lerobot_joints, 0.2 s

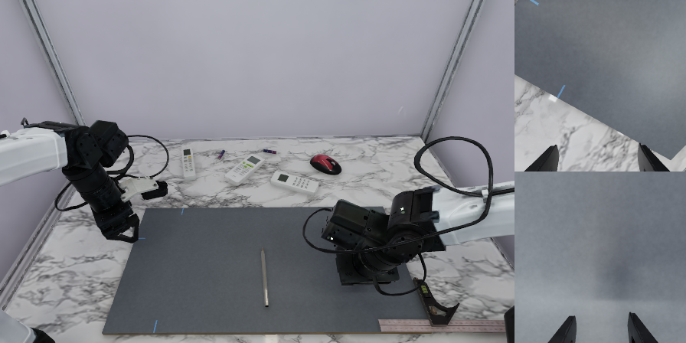R joints 65 87 52 -43 16 62, 170 -158 75, 34 6 -94, 2 -100 -6, 41. L joints -15 87 66 -62 7 43, 270 301 121, 9 -14 -99, -86 -51 0, 61. Camera -186 36 656, 76 -2 -65, -3 -100 -1
{"right_j1.pos": 64.5, "right_j2.pos": 86.9, "right_j3.pos": 52.0, "right_j4.pos": -42.9, "right_j5.pos": 15.8, "right_j6.pos": 61.7, "right_grip.pos": 43, "left_j1.pos": -15.4, "left_j2.pos": 87.3, "left_j3.pos": 65.6, "left_j4.pos": -61.7, "left_j5.pos": 7.0, "left_j6.pos": 42.9, "left_grip.pos": 64}

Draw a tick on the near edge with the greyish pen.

{"right_j1.pos": 69.3, "right_j2.pos": 95.8, "right_j3.pos": 57.3, "right_j4.pos": -39.2, "right_j5.pos": 28.9, "right_j6.pos": 66.6, "right_grip.pos": 43, "left_j1.pos": -15.4, "left_j2.pos": 87.3, "left_j3.pos": 65.6, "left_j4.pos": -61.7, "left_j5.pos": 7.0, "left_j6.pos": 42.9, "left_grip.pos": 65}
